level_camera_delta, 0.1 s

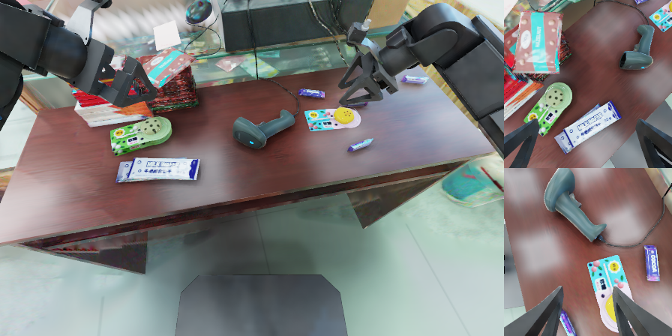R 204 344 397, -57 82 9, 16 1 99, 50. L -209 251 316, 30 82 48, 85 0 -53, 99. Base. Camera 483, 0 86 51, 100 0 0

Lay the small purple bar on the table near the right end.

R500500500500500500499 L500500500 B509502497
